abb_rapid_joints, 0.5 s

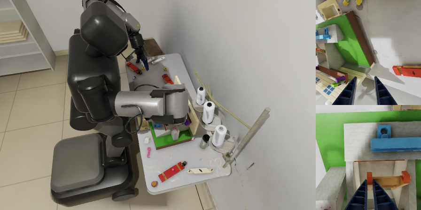R joints 76 -169 -62 -123 114 -50 13, 305 -120 121, 15 0 -99, -5 100 -1, 7. L joints -10 108 -45 -115 -26 -34 136, 268 287 191, 18 -60 -78, 30 79 -54, 26. Camera 115 -677 1085, 14 58 -80, 97 -23 0
T_ROB_R: MoveAbsJ [76.2,-169.3,-61.9,-123.4,114.2,-50.0,12.8], vmax, fine, tool0;
T_ROB_R: g_MoveTo 7.5;
T_ROB_L: MoveAbsJ [-10.3,107.9,-45.3,-115.3,-26.2,-33.8,136.5], vmax, fine, tool0;
T_ROB_L: g_MoveTo 26.2;

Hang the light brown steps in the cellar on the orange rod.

T_ROB_R: MoveAbsJ [79.8,-169.5,-63.5,-121.8,116.0,-50.9,12.5], vmax, fine, tool0;
T_ROB_R: g_MoveTo 0.0;
T_ROB_L: g_MoveTo 25.9;
